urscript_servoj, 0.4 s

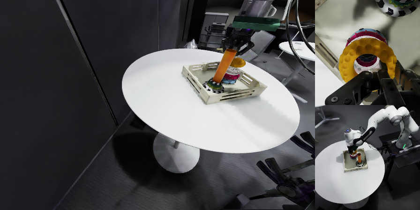R joints 9 39 -16 -94 15 131 36, 684 -61 117, 0 1 -100, 76 65 1, 18. Camera 344 496 350, 62 -30 -72, -42 -91 1
servoj([0.1512, 0.6831, -0.2815, -1.6476, 0.2582, 2.2937, 0.6355])
rq_move(202)

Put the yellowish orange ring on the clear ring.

servoj([0.1458, 0.7208, -0.2799, -1.6229, 0.2669, 2.2951, 0.6531])
rq_move(255)
